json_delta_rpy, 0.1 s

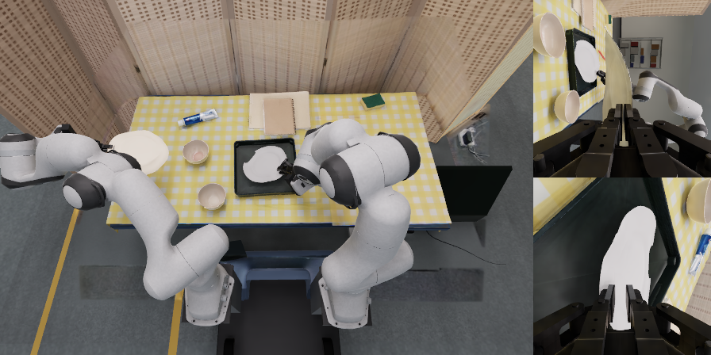R 442 -21 78, 44 59 -68, 40 54 74, 13. L 417 614 281, 11 -98 -14, 2 -14 99, 3. Camera -198 3 1233, 46 3 -89, 2 -100 -2

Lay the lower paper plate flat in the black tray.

{"right": {"position": {"x": -0.7, "y": -0.6, "z": -6.1}, "rotation": {"roll": -1.1, "pitch": 0.9, "yaw": 0.0}, "grip": 0.40}, "left": {"grip": 0.00}}
